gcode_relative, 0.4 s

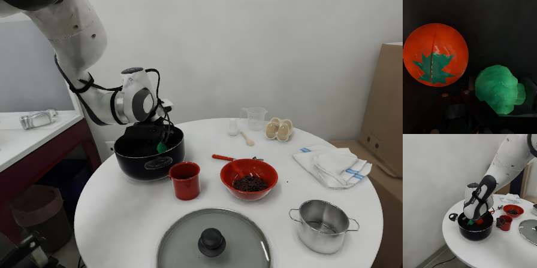R 704 198 16, 23 3 -97, -28 96 -3, 58. Camera 141 -357 456, 75 49 -44, 51 -86 -8

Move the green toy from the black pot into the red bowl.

G91 G1 X-12.1 Y-1.5 Z45.3 A0.0 B0.0 C-0.9 S16.9
